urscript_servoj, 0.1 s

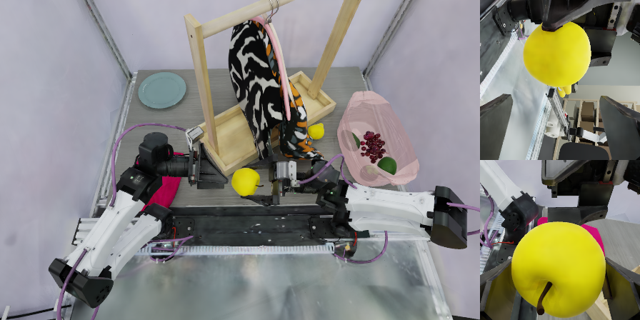R joints 66 50 21 38 -23 -10, 75 21 251, 1 99 14, 97 -4 24, 76. L joints -25 34 35 -22 61 -59, 76 88 263, 4 -98 -18, -21 -18 96, 85. Camera -193 33 902, 46 1 -89, 0 -100 -1
servoj([1.1483, 0.8670, 0.3608, 0.6640, -0.3996, -0.1765]) # right
rq_move(28) # right
servoj([-0.4404, 0.5949, 0.6174, -0.3913, 1.0561, -1.0254]) # left
rq_move(2) # left

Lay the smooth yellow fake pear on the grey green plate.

rq_move(147) # right
servoj([-0.4809, 0.6090, 0.6164, -0.3687, 1.0169, -1.0476]) # left
rq_move(1) # left
